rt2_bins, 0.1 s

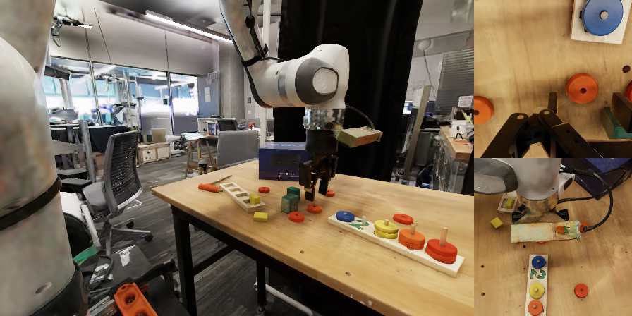R 553 -27 44, 0 2 -100, -100 0 0, 54. Camera 64 -299 254, 62 75 -21, 77 -64 -2

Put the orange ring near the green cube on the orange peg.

0 128 129 126 128 128 128 85
